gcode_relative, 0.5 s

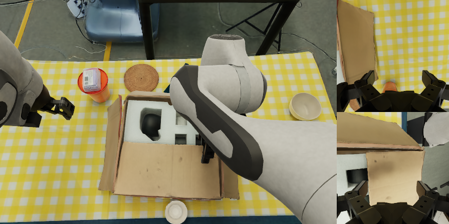R 399 -121 227, -52 6 -85, -85 3 52, 85. L 482 300 305, 0 7 -100, 6 100 7, 85. Camera 249 -17 878, 38 -1 -92, -1 -100 0

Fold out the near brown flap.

T1 G91 G1 X0.0 Y0.0 Z0.0 A0.1 B0.1 C0.2 S85.0
